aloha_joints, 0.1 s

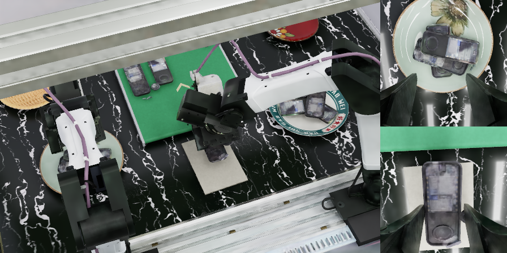R joints 61 108 73 -39 30 57, 241 5 63, 57 -4 -82, -2 -100 3, 46. L joints -1 71 51 -36 -1 -1, 291 308 127, 55 1 -83, 1 -100 0, 64. Camera -522 323 1198, 57 -20 -80, -33 -94 0
[-0.018, 1.244, 0.891, -0.628, -0.018, -0.014, 0.74, 1.063, 1.884, 1.279, -0.674, 0.531, 0.999, 0.54]

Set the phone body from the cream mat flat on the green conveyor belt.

[-0.018, 1.244, 0.891, -0.628, -0.018, -0.014, 0.74, 0.873, 1.930, 1.488, -0.711, 0.455, 0.768, 0.02]
